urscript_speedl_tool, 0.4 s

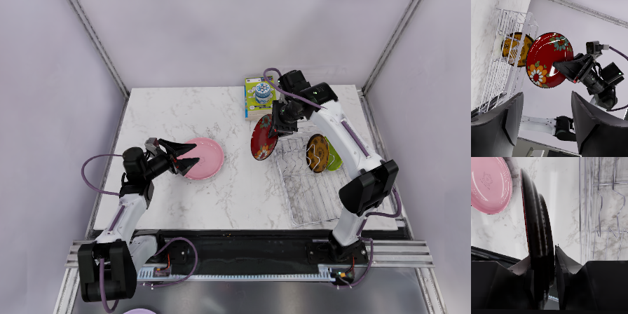R 103 719 497, -33 88 34, 94 33 4, 14. L -162 742 441, 71 19 68, -5 -95 31, 56. Camera 955, -3 87 49, 100 3 0

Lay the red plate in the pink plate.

speedl(in_tool([-0.019, -0.077, 0.064, 0.25, 0.00, 0.14]), a=5) # right
rq_move(255) # right
speedl(in_tool([0.000, 0.000, 0.000, 0.00, 0.00, 0.00]), a=5) # left
rq_move(85) # left
